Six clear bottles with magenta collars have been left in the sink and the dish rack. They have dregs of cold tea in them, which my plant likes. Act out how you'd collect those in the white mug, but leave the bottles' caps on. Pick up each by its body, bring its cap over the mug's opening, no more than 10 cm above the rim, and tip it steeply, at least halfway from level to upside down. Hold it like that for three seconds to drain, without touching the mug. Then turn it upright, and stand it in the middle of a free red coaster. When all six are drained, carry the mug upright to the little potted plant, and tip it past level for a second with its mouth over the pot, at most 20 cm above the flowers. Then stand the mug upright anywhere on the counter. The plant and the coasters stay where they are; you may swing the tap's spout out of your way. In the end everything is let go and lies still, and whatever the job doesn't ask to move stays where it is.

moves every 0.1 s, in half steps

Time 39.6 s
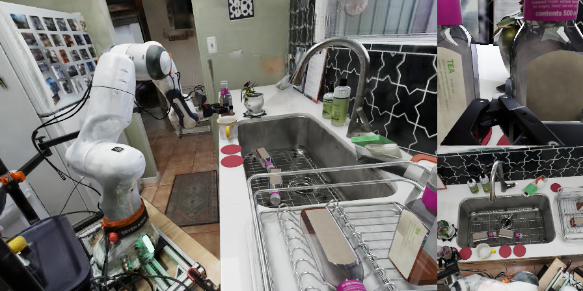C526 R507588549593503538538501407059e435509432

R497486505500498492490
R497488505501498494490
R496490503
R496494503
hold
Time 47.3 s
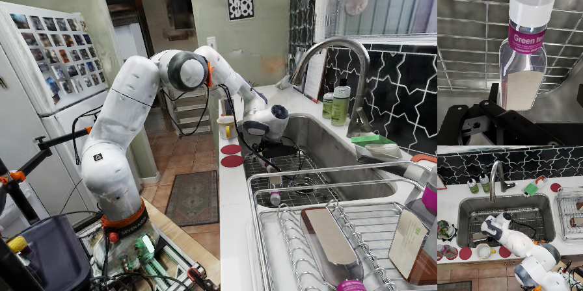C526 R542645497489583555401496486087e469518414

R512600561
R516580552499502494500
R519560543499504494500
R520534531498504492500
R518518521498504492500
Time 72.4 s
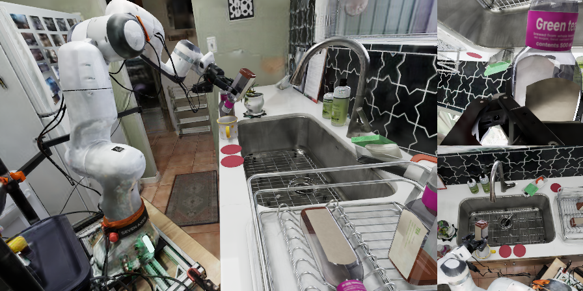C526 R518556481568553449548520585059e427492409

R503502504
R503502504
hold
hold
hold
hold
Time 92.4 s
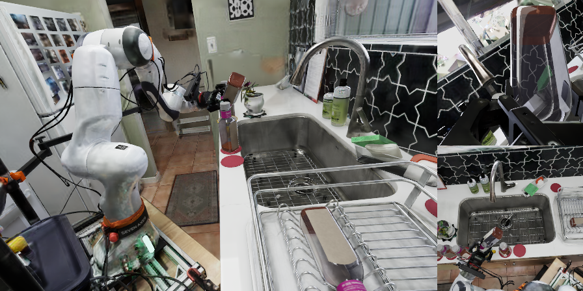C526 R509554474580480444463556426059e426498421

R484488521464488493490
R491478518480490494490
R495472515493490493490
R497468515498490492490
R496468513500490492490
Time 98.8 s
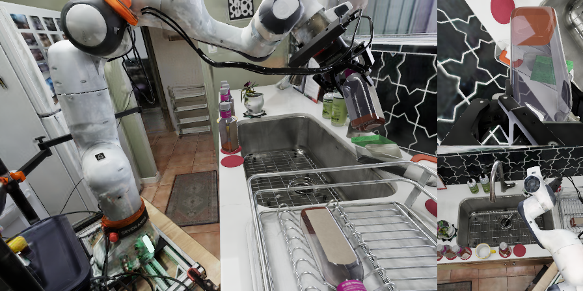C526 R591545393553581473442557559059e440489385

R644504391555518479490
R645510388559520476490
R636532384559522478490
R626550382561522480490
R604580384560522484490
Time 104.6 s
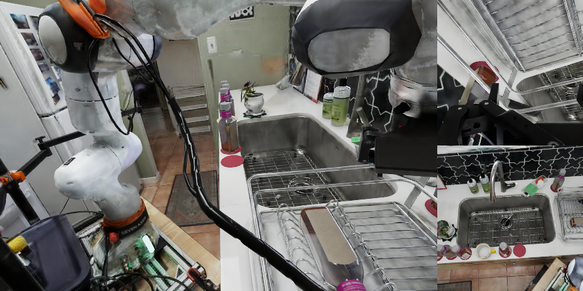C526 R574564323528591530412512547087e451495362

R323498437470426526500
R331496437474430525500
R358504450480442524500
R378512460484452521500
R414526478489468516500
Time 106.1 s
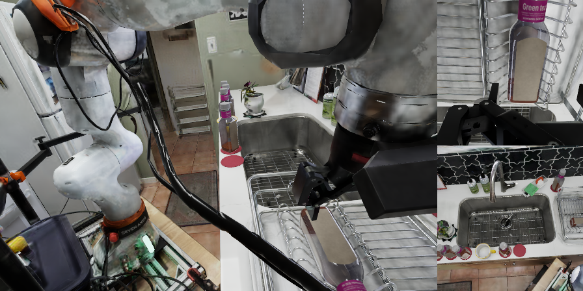C526 R543569313499598522400499498087e443491363

hold
R502504498
R504502497
R504500497
R504500497
R504500497
R504500497
R504500497
R504500499
R505524503
R504548509498500498500
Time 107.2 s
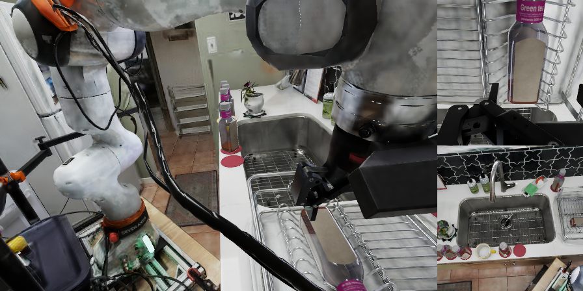C526 R543569313499598521400499500087e443491363

R503586516496500499500
R498614523
R495614525
R492602524
R494576520
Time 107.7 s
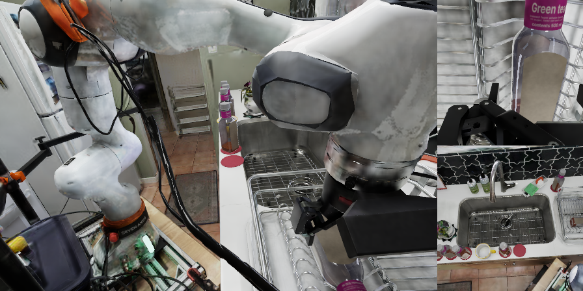C526 R543588316499598519400499500087e444491364

R495556515
R496532511
R498514509
R500504508
R502502508
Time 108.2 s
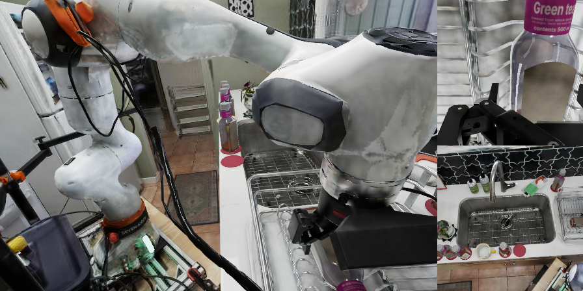C526 R543593316498598518400498500087e445492364

R500502508502500498460
R500502508502500498460
R500502508502500498460
R500500508502500498460
R499498506502500500460
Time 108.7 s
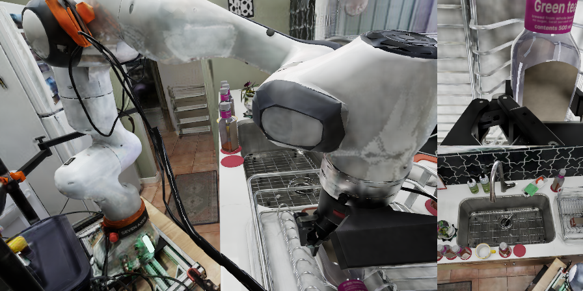C526 R543594317499598518400499500059e445492364

R497496505502500500460
R496498503502500500460
R496498503502500500460
R496498501
R498498500
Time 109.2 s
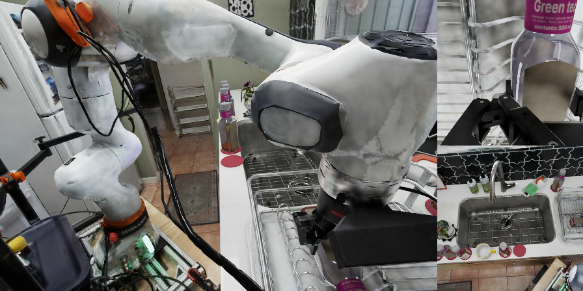C526 R543594317499598519400499500059e445492364

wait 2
R500476500
R500456500
R500418500502500498490
R500388498502500498490
R500354502500500492490
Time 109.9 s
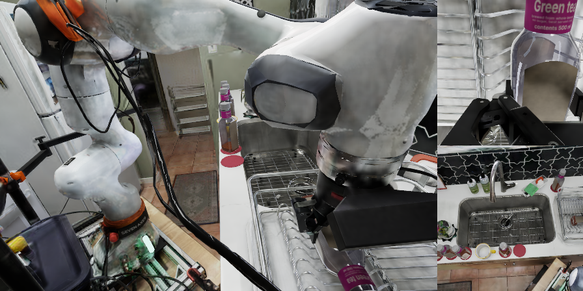C526 R543587318501598519400501500059e442490365

R499332504500502488490
R499342525497510486490
R497358545497518486490
R497390590498532492490
R498414629499542496490
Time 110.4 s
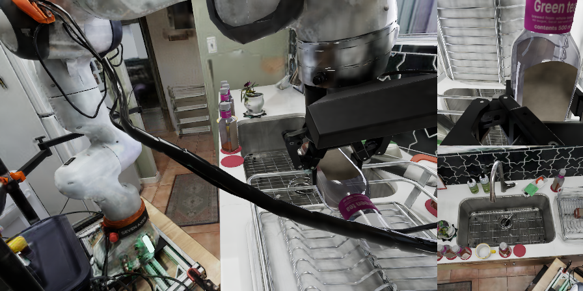C526 R544556325514597518401513508059e428486370

R496442660498552502490
R495458672497558505490
R492470671495564507490
R491476667493566505490
R488480661493568505490
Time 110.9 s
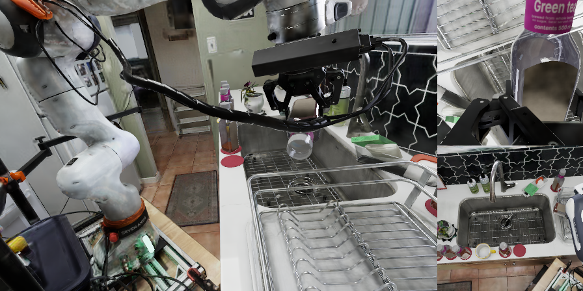C526 R544547361516598514410509542059e415484378

R490480657495568505490
R490478657496568503490
R491476654496568501490
R489474655496568499490
R489472655498568498490
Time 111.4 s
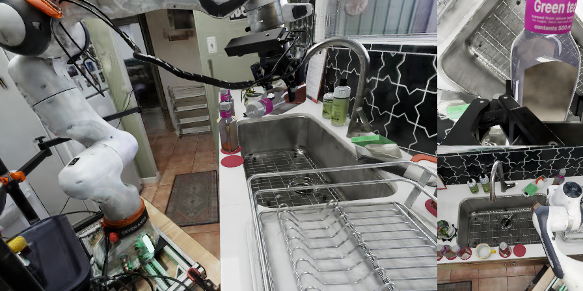C526 R540544396517598507434506575059e408485383

R487472655499568496490
R489468655499568494490
R490466657500570490490
R490464659502572487490
R486464660503574483490
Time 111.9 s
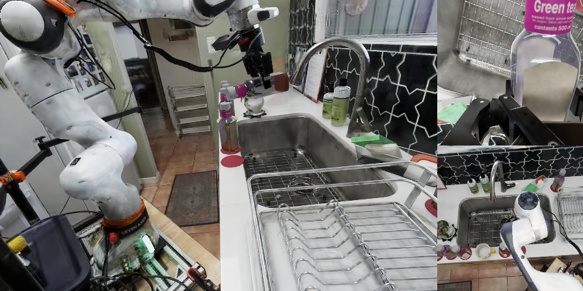C526 R534541425520598501466506594059e406485387

R484466662504576481490
R482472662507578472490
R481476665510580466490
R478486659507576450490
R475492654504572438490
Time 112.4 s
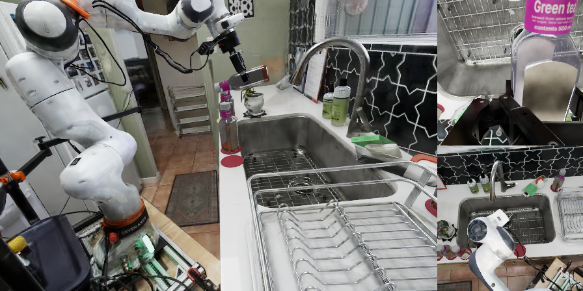C526 R523540460539591488520505598059e403487394

R476500629497558419490
R478506608488546409490
R486510574483530412490
R491512549481518420490
R504500522484512436490
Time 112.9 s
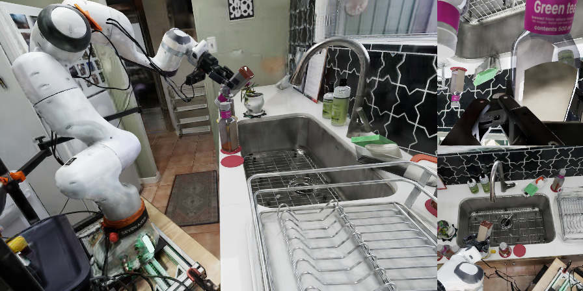C526 R514548479572560467542500591059e399490403

R510486508486508448490
R515468503491506463490
R517456505497502476490
R518450509501502484490
R517450513504500487490
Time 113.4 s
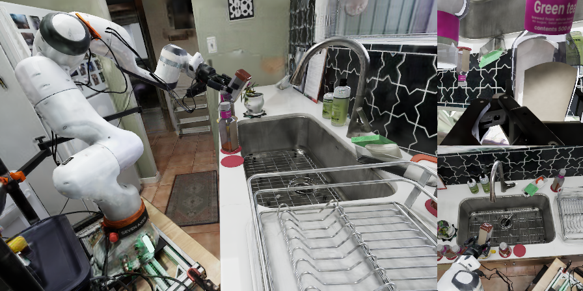C526 R514551477579547460545501590059e394493409

R517452515506500489490
R515452515506498489490
R511458516506498491490
R509468513505498495490
R503482506
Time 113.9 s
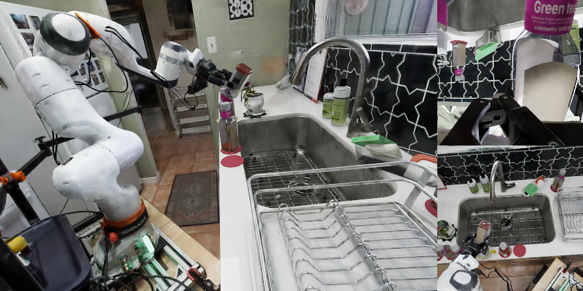C526 R515546479581544462544497590059e394493409

R502492502
hold
R498504498
R498504500
R498504500
R498504500
R498504498
R498504498
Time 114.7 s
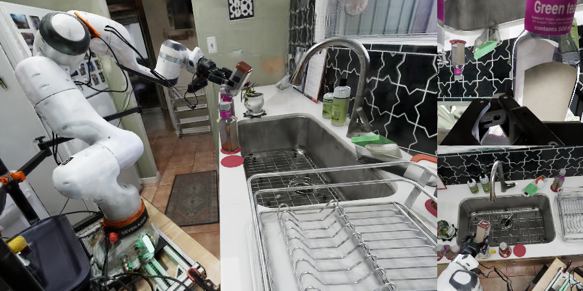C526 R516544480582544462544496590059e394493409

R500506498
R500506498
R500506498
hold
hold
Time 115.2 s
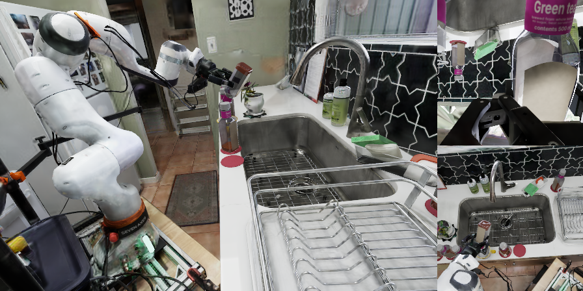C526 R516545479582544462544496590059e394493408

hold
hold
hold
hold
hold
hold
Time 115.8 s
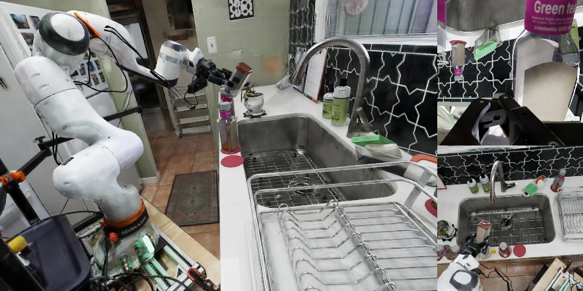C526 R515545479582544462544496590059e394493408

hold
hold
hold
hold
hold
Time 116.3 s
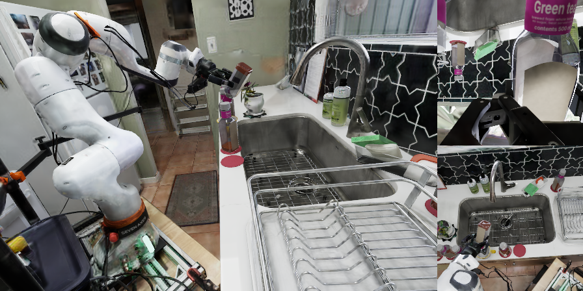C526 R515545479582544462544496590059e394493408

hold
hold
hold
hold
hold
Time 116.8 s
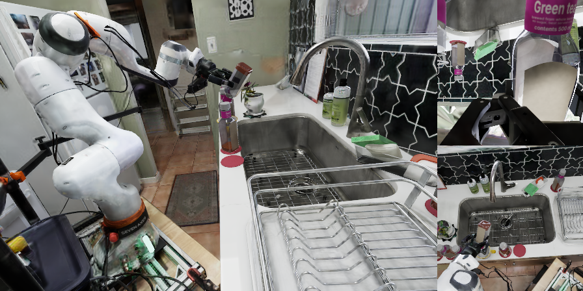C526 R515545479582544462544496590059e394493408

hold
hold
hold
hold
hold
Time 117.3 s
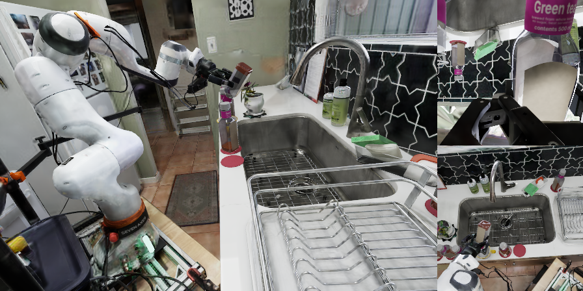C526 R515545479582544462544496590059e394493408

hold
hold
hold
hold
R509502492507504513490
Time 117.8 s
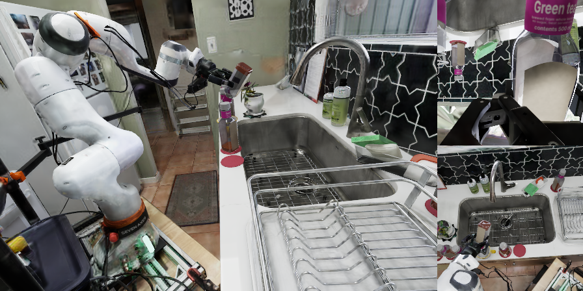C526 R516545479581544462544496590059e395493408

R517504482513508526490
R530508464526514552490
R541510451537518574490
R549512436547518597490
R553518427556514609490
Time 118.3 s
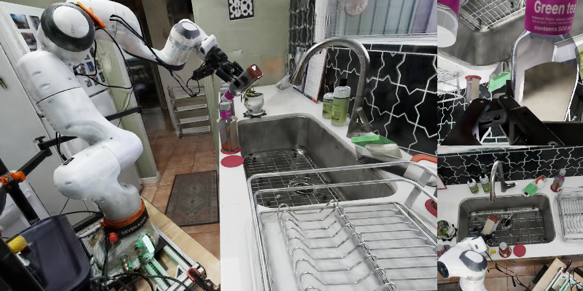C526 R523545469558574466554496584059e405489402

R547524418563508614490
R537526416569502613490
R516526413574498608490
R498524415579496603490
R478526417582494598490
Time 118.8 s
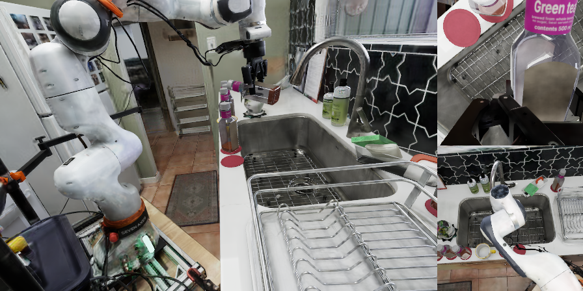C526 R531551447495600507560497580059e427487389

R466526417585494594490
R443536427587496593490
R429544436587496593490
R403564452581498594490
R385582463574500596490
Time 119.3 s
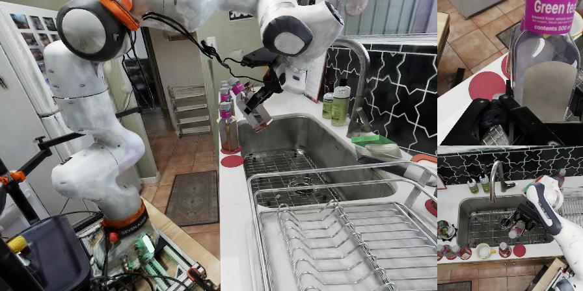C526 R520562430445565552563491577059e444490376

R380590482560500588490
R385590494548500578490
R409576503531500557490
R430562507522500543490
R455542509513500526490
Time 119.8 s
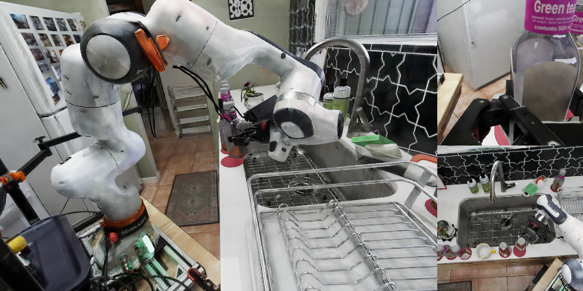C526 R504582427427525564566499576059e458498366

R471532510509500517490
R483524509504500509490
R490522510503500506490
R491512508
R489506508
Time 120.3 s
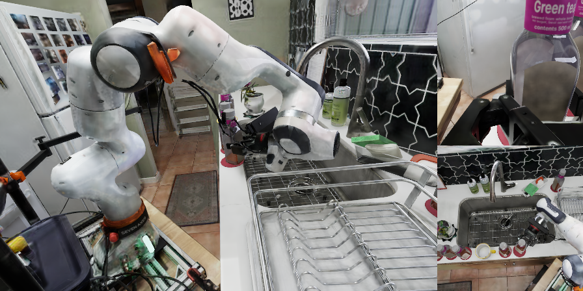C526 R503588427427520565566499575059e462501364

R489500506
R489498506
R489496506
R489496506
R491496504
R491496504
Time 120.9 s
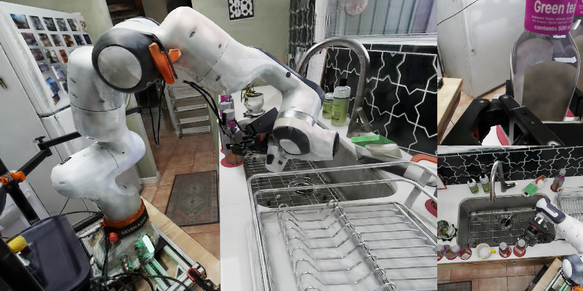C526 R502588428426520565566499575059e462501365

R492496502
R492496502
R492496502
R492496502
R494496501
R498496498
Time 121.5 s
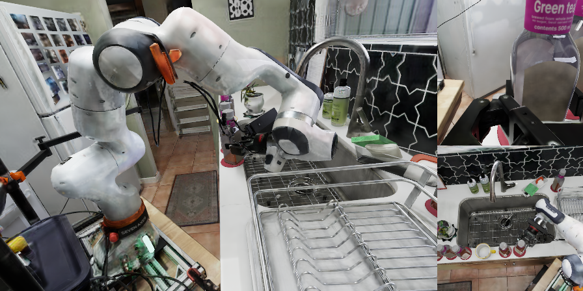C526 R501588428426519564565499576059e462501365

R500496498
R502496498
R502496498
R502496500
R504496499
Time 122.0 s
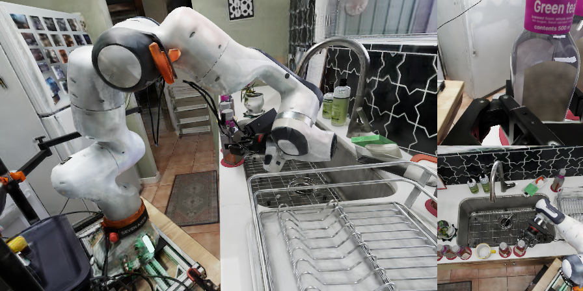C526 R501588428426519564565500576059e462501365

R504496499
R504496499
R504496501
R504498501
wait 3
R502504500
R502508500
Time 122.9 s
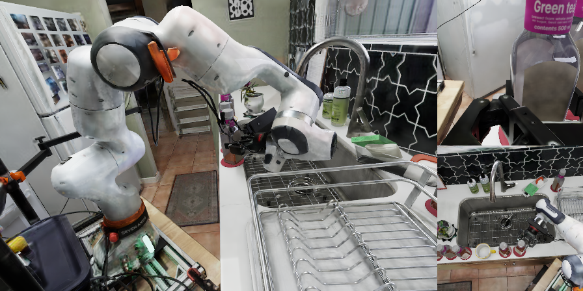C526 R501587428426519565566500575059e462501365

R502508500500500500529
R502508500500500500529
R502506500500500500529
R502506502500500500521
R502506502500500500513
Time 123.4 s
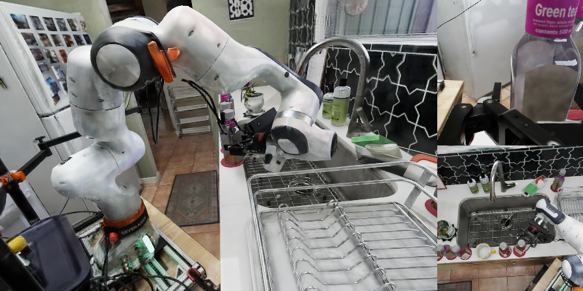C526 R501587428426519565566500575083e462501365

R502506502
R502506502
R502506500
R502506500
R502506500
R502506502
R502506502
R502504502
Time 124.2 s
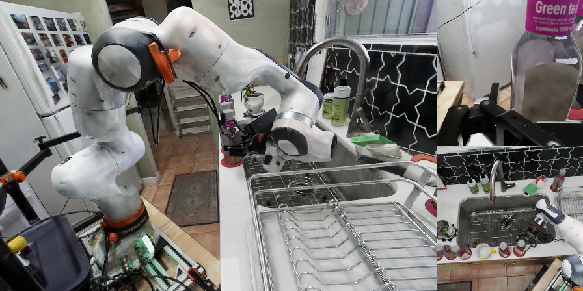C526 R501588428426519565566500575087e462501365

R516482489
R530462478
R546436467497498496500
R557416458497496494500
R555414479493492487500
